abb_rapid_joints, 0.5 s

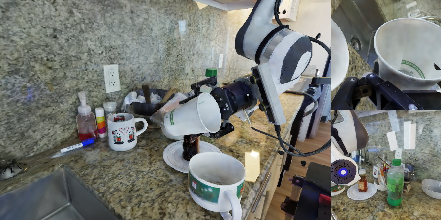R joints -10 4 -9 -156 90 104 -48, 424 107 179, 38 89 -23, 43 5 90, 76. Camera 206 437 338, 62 -71 -33, -76 -65 -1
MoveAbsJ [-10.0,3.9,-8.7,-155.6,89.7,104.0,-48.5], vmax, fine, tool0;
g_MoveTo 76.4;

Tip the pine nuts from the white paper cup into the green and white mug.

MoveAbsJ [-14.3,-4.2,-13.2,-156.1,68.3,106.6,-13.9], vmax, fine, tool0;
g_MoveTo 76.2;
